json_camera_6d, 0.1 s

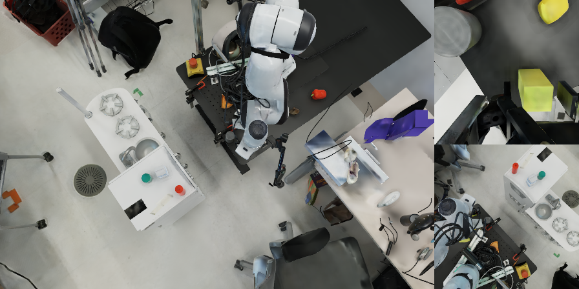R 150 15 1476, 1 20 98, 99 -12 1, 56. Camera 2027, -1 -21 -98
{"arm": {"position": [0.150, 0.015, 1.476], "rotation": [-0.124, -0.973, 0.196, 0.992, -0.124, 0.014], "gripper": 0.056}}

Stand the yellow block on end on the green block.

{"arm": {"position": [0.151, 0.016, 1.475], "rotation": [-0.127, -0.972, 0.197, 0.992, -0.126, 0.018], "gripper": 0.056}}
